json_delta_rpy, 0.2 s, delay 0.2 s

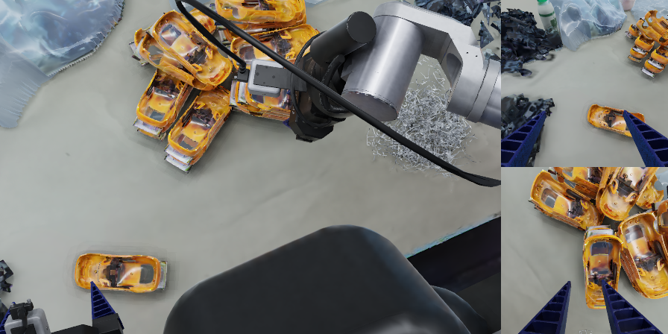R 363 -173 100, 21 35 -92, 85 -53 -1, 43. L 241 225 154, 80 -12 -59, -16 -99 -2, 103. Camera 127 -7 1180, 16 -7 -98, -41 -91 0

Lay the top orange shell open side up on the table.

{"right": {"position": {"x": 1.2, "y": 2.4, "z": -7.8}, "rotation": {"roll": 0.0, "pitch": 0.0, "yaw": 0.4}, "grip": 0.15}}
